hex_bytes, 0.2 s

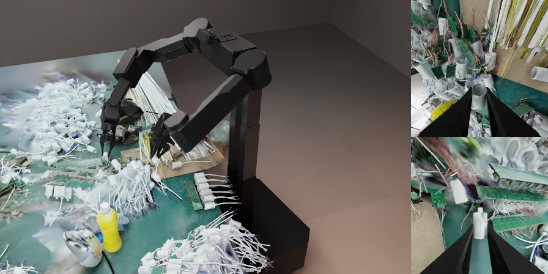R -449 1167 1570, -16 84 -51, -95 -26 -14, 24. L -216 1110 1475, -38 87 -31, 81 48 33, 25. Base. Camera 1217, 0 56 83, 100 0 0

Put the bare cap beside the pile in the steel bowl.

80E80B7CF800800800D0C800800800800800800CB3800800800
